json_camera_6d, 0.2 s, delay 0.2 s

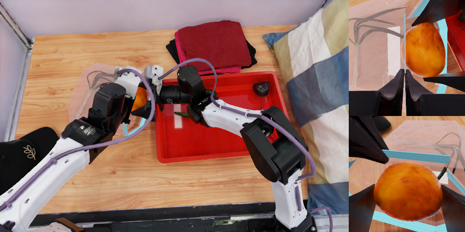R -118 -52 830, -99 -1 15, 7 -91 41, 84. L -150 -40 784, 11 -50 86, 93 35 8, 1. Camera 866, 0 -40 -92
{"right": {"position": [-0.118, -0.052, 0.830], "rotation": [-0.130, -0.415, -0.901, 0.071, -0.910, 0.409], "gripper": 0.084}, "left": {"position": [-0.150, -0.040, 0.784], "rotation": [0.339, -0.794, -0.505, 0.934, 0.348, 0.080], "gripper": 0.001}}

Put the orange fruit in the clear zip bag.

{"right": {"position": [-0.118, -0.052, 0.831], "rotation": [-0.129, -0.417, -0.900, 0.082, -0.909, 0.409], "gripper": 0.089}, "left": {"position": [-0.150, -0.039, 0.783], "rotation": [0.344, -0.795, -0.500, 0.932, 0.354, 0.079], "gripper": 0.000}}
